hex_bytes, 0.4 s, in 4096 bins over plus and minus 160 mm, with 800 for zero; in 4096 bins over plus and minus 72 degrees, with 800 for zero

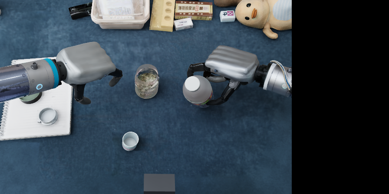R 131 595 355, -62 74 -27, -55 -16 82, 59, tips 15 78 128, 16 126 150, -9 77 98, -18 85 79, -40 99 86. L -112 566 336, 8 99 -8, 76 -1 65, 57, tips -18 83 119, -5 132 142, 9 86 83, 29 82 79, 45 94 67. Camera 716, -1 87 49, 100 1 0

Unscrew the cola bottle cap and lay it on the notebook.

9A17F59A07E0A09926D7A80080080080080080080080080080080080080080080067D9DA6EA7F953B7F6795800800800800800800800800800800800800800800800
